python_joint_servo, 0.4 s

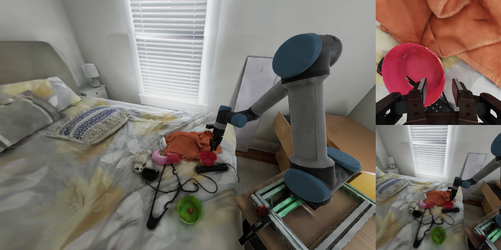R joints -178 -60 121 -139 -73 -20, 441 218 64, -21 29 -93, 30 -89 -34, 36. Camera -61 661 696, 75 -35 -57, -41 -91 3
arm.servo_j([-3.115, -1.052, 2.119, -2.423, -1.273, -0.347])
arm.gripper.move(0.036)

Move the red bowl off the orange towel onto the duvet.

arm.servo_j([-3.121, -1.002, 2.102, -2.421, -1.262, -0.362])
